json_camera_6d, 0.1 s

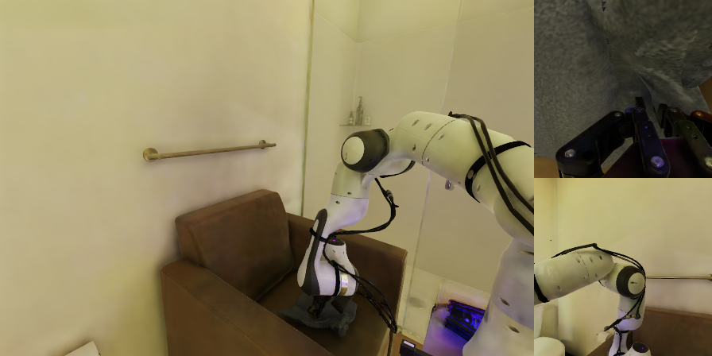R 184 534 875, -11 94 31, -64 17 -75, 17. Camera 440, 3 -98 -21
{"arm": {"position": [0.184, 0.534, 0.875], "rotation": [0.762, 0.283, -0.583, -0.637, 0.168, -0.752], "gripper": 0.017}}

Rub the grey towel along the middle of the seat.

{"arm": {"position": [0.233, 0.534, 0.826], "rotation": [0.769, 0.254, -0.586, -0.630, 0.148, -0.762], "gripper": 0.000}}
